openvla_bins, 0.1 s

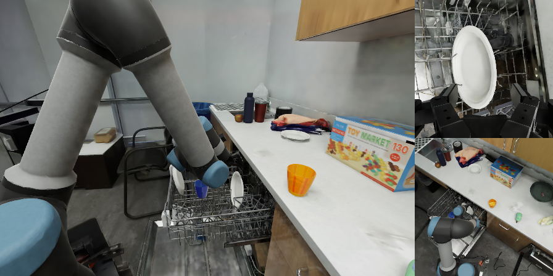R 108 150 740, 48 68 56, 87 -44 -21, 66. Camera 1234, -1 -93 -36

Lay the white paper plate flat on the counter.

132 133 132 128 128 128 171
